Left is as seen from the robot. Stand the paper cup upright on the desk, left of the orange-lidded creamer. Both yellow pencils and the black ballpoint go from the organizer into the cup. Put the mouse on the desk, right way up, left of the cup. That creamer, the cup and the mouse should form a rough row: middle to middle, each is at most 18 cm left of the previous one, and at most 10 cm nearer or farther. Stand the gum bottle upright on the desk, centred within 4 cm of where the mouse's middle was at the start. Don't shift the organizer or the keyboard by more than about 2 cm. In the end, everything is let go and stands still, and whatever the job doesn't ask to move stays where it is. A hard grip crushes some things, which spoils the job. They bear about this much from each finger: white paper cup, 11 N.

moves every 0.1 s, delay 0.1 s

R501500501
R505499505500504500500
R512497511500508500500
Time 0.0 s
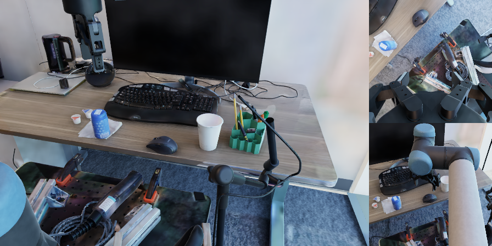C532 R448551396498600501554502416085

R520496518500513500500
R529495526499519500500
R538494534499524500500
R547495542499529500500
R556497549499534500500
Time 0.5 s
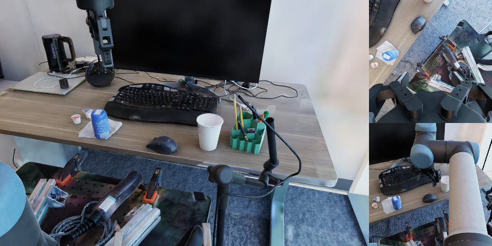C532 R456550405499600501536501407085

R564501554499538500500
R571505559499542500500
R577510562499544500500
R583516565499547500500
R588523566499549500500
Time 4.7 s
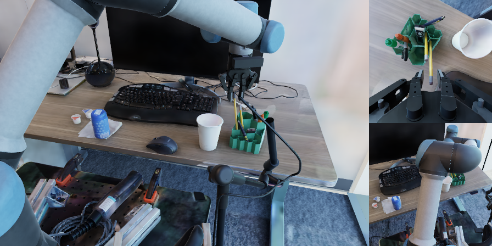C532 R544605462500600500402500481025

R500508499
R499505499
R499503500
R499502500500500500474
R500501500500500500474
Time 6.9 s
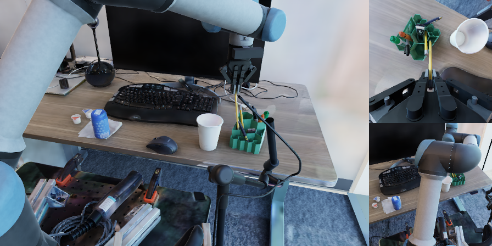C532 R541590464499600502402499481007

R454431481517500503494
R447437472520500503494
R443441466522500503494
R446446466521500503494
R449451467520500503494
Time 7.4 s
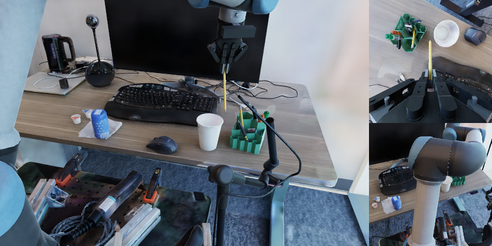C532 R526572456495598521402499482007

R463464476515500502494
R475476484510500501494
R486486491506500500494
R493493496
R497496498
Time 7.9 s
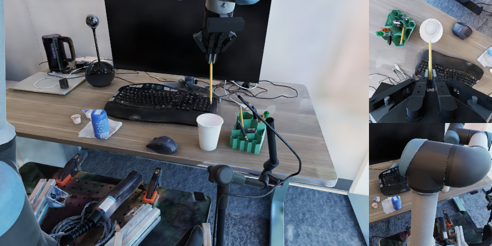C532 R519565451494595531402499482007

R499498500
hold
hold
hold
hold
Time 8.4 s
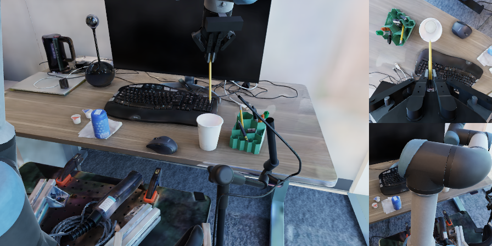C532 R519564451494595532402500481007

hold
R502511499
R505539495
R507573488
R506603481
R503614475
R499601476
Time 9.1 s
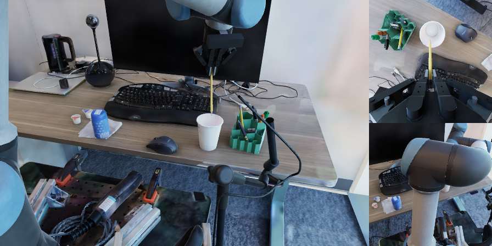C532 R520581448495594532402501481007

R497573481
R497546488
R497526493
R498514497
R499508498
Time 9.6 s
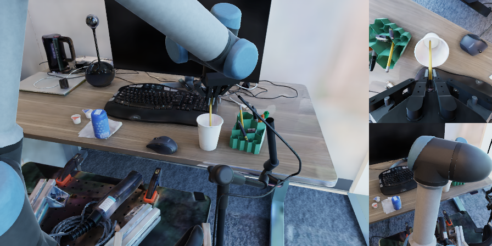C532 R520598444495594532402501481007

R499505499
R500503499
R500502500
hold
hold
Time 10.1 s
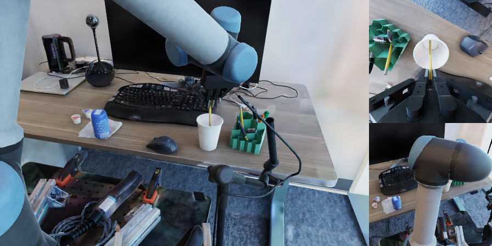C532 R520600444494595532402500481007

hold
hold
hold
R500499500500500500519
R500499500500500500519
R500499500500500500519
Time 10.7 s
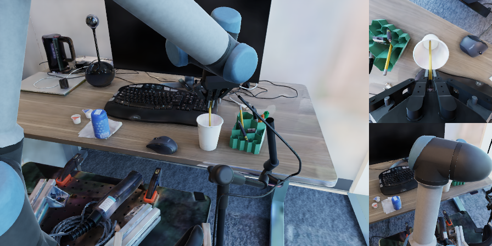C532 R520600444494595532402500481007

R500499500500500500519
R500499500500500500513
hold
hold
hold
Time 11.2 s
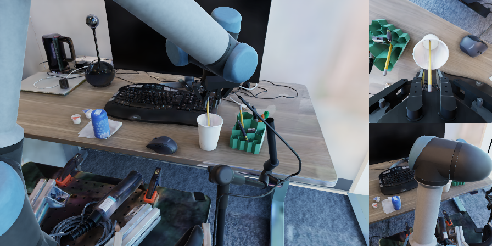C532 R520600444494595532402500481025

hold
hold
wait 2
R500487500
R500475500
R500476500
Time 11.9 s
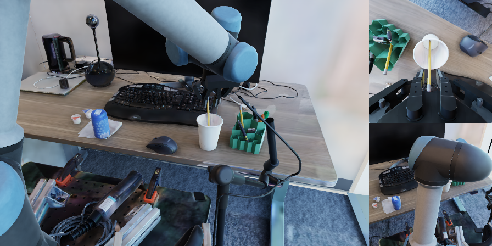C532 R520598444494595532402500481025

R500480500
R500488500
R500494500
R500497500
hold
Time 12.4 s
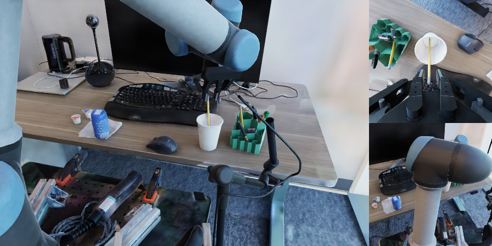C532 R520594444494595532402500481025

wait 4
R505502502499499500500
R516505505495499499500
R532509510490497498500
R549515515485496497500
R561520519481495496500
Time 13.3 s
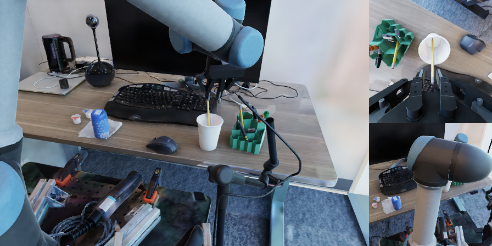C532 R525594445495596527402500480025

R567523521478494495500
R566525520477493495500
R558524518479493496500
R544520514483494497500
R528515510489496498500
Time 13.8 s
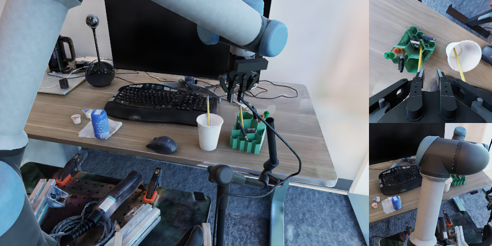C532 R544600451499600506403501474025

R515511506493498499500
R507508504496499500500
R502506502
R500505501
R499504501
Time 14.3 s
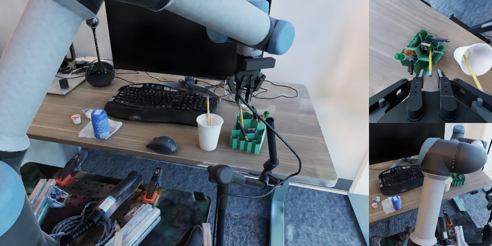C532 R548601452500600500404500473025

R499504501
R499503501
R499502501
hold
hold
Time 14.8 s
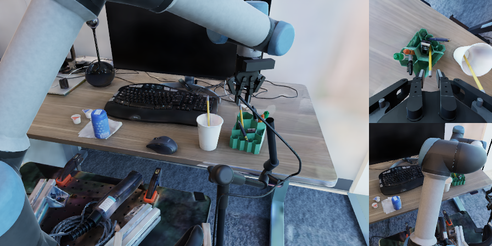C532 R548603453499600500404499473025

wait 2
R500505499
R500511499
R500517499
R501521499
R501524500
R501522499
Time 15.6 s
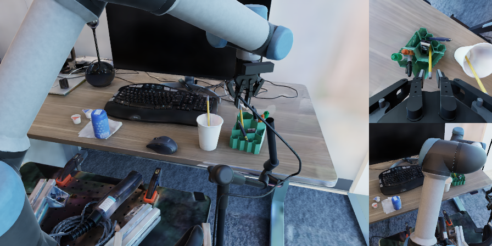C532 R548606453500600500404500473025

R501523499
R500524499
R500519499
R500514499
R500509499
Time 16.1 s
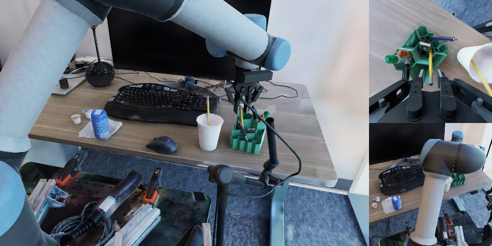C532 R548612453500600500404500473025

R500505499
R500503499500501500475
R500501499500501500475
R500500499500501500475
hold
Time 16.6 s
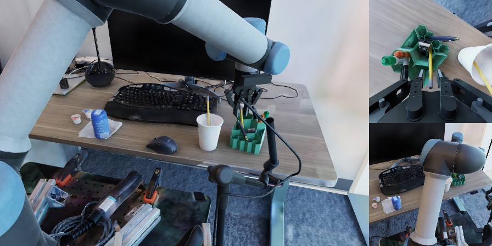C532 R548614453500600500404500473016

R501498500500500500485
R501498500500500500493
R501498500500500500493
R501498500500500500493
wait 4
R499489503
R498479506
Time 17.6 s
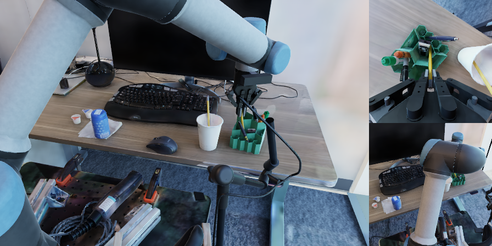C532 R548613453499600500404499473007

R497460510
R495444515
R485433514504500500493
R476428511507500501493
R461431503513500503493
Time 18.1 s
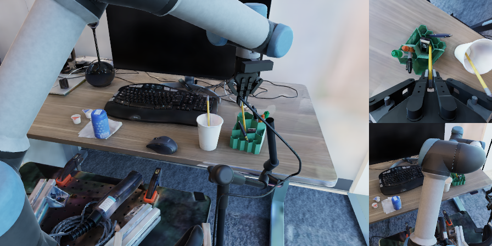C532 R546598456499600502404500474007

R450437495517500504493
R441443488520499505493
R436447483523499506493
R438453482522499506493
R442457483521500505493
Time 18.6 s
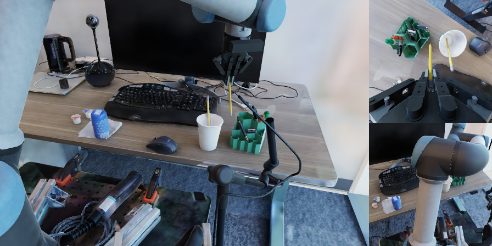C532 R531582453494598520404500473007

R457469487515500504493
R472480491510500502493
R484489495506500501493
R492495497
R496498499
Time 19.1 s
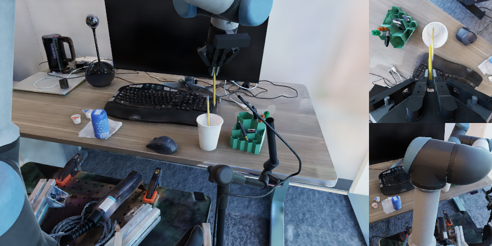C532 R521574450491594532404500473007

R497499499
hold
hold
hold
hold
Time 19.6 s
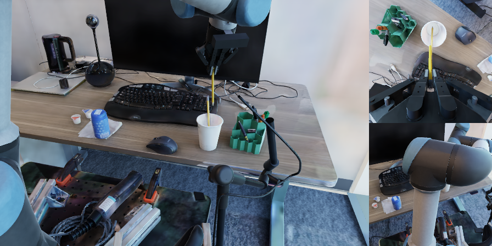C532 R521574449491594533404500473007

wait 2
R503511499
R506536496
R509568491
R508596484
R505607480
R502595480
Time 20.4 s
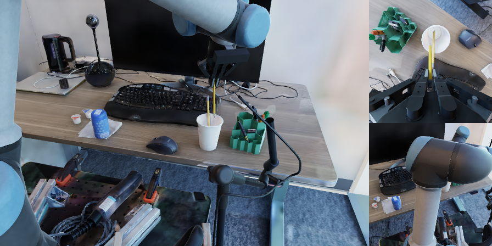C532 R523590447491594533404501473007

R500569484
R499543489
R499524494
R499513497
R499506499
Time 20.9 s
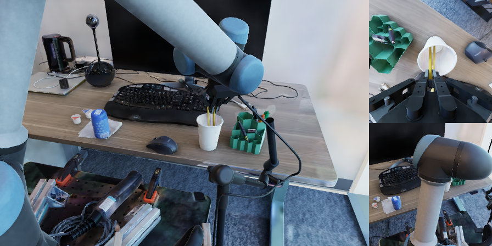C532 R523607443491594533404500473007

hold
hold
R500497501
R500496501
R500496501
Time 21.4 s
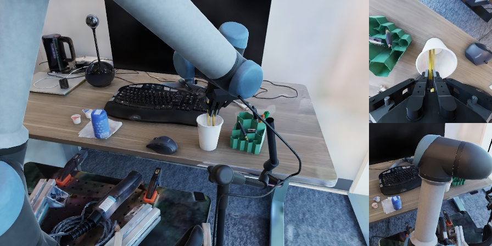C532 R523608443491594533404500473007

R500496501
R500497501
R500497501
R500498501
hold
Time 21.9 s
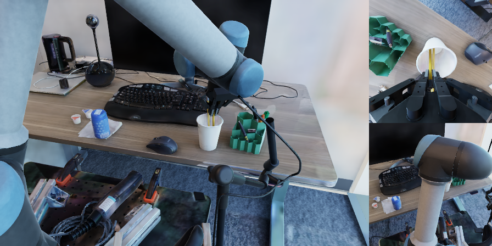C532 R523607443491594533404500473007

hold
hold
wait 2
R500501500500500500519
R500501500500500500519
R500501500500500500519
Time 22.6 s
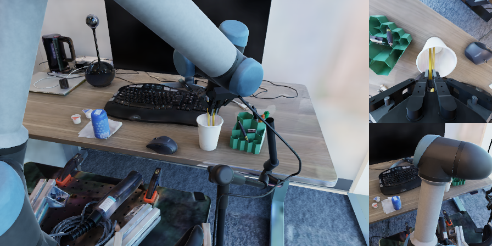C532 R523607443491594533404500473007

R500501500500500500519
R500501500499500500513
hold
hold
hold
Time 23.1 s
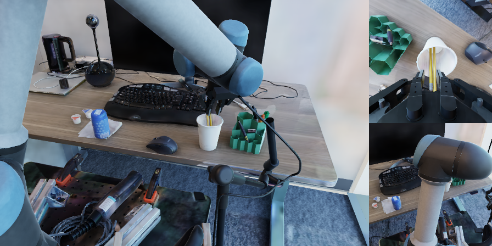C532 R523607443491594533404500473026

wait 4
R500487500
R500475500
R500475500
R500478500
R500485500
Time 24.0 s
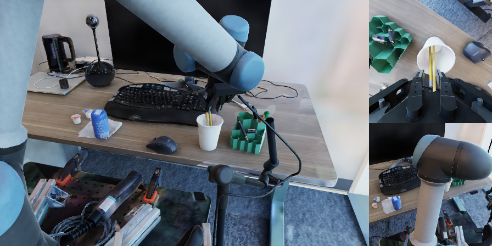C532 R523603443490594532404499473026

R501491500
R501495500
R501498500
hold
hold
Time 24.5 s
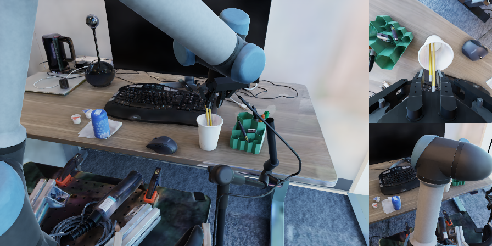C532 R523600443491594532404500473026

R500502500
R500502500
R500502500
R500503499
R500503499
R499503499
R500502499
hold
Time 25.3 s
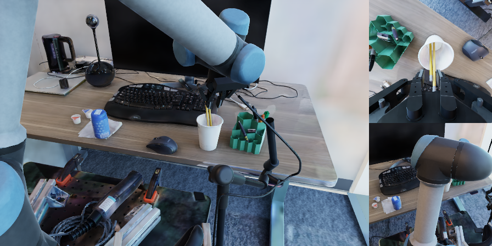C532 R523601443491594532404500473026

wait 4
R500500500500499500500
R502500499500496499500
R505501498499492497500
R509501497498487495500
R513502496497481492500
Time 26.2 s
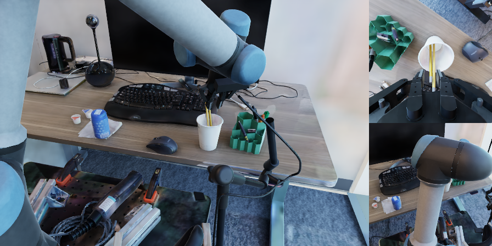C532 R523601443491594532405501469026

R516503494496475490500
R519504493495470489500
R522504492494466488500
R524504490493462488500
R526504489492459487500
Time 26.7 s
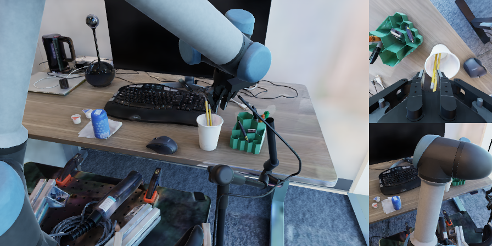C532 R528602441493597525418508443026

R526503489492457488500
R527503488491456488500
R527502488491455490500
R526502488491455491500
R525502488491457492500
